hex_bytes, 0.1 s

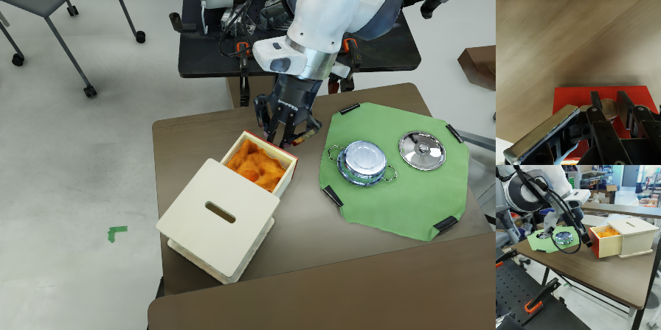R 57 587 347, -23 91 -36, 84 0 -54, 24. Camera 642, 0 89 46, 100 -1 0

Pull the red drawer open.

800800800800800800FF8
